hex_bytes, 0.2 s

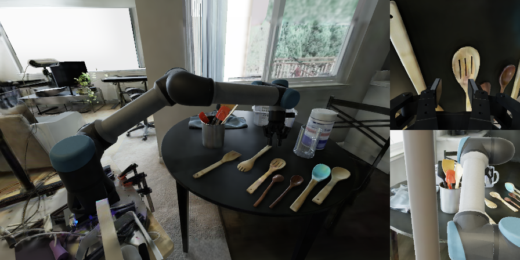R 383 417 668, -9 91 -40, 52 -30 -80, 36. Camera 509, -1 45 89, 100 3 0

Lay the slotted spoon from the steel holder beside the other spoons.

6AE88061E8C58D576719A
